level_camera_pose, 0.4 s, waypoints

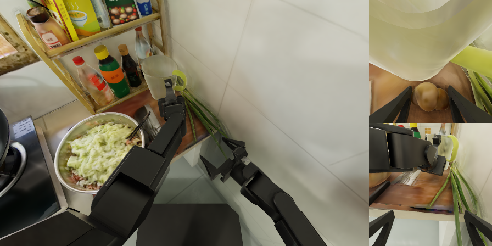R 96 511 198, -63 18 75, 77 1 64, 99. L -63 570 440, -17 62 77, 98 0 21, 51. Base. Camera 613, 0 86 50, 100 0 0
R524628300437518575577501564099 L484642360483562577598500521051 B500500500

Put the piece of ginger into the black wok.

L485639357483563575597500522010
